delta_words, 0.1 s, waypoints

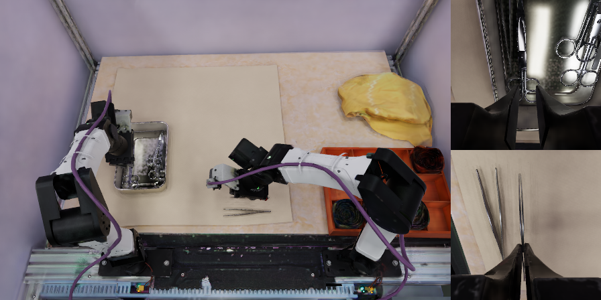R 44 908 341, -36 93 1, 3 0 100, 2. L -327 894 450, 0 95 32, 100 -1 4, 17. Camera 960, -3 88 48, 100 3 0

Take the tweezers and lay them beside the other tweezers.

R right 5 down 9 near 2 ccw 1 tipright 2 close 2 L left 6 down 14 near 1 tipaway 1 ccw 1 tipleft 1
